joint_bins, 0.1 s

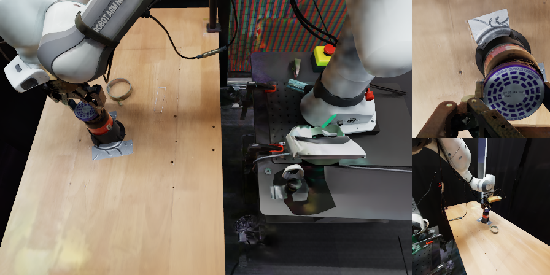R joints -4 34 15 -95 -10 128 -73, 677 107 145, 1 1 -100, -100 6 -1, 66. Camera 323 466 747, 4 -44 -90, -100 -7 -1

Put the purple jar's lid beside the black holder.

128 128 129 128 128 128 128 76
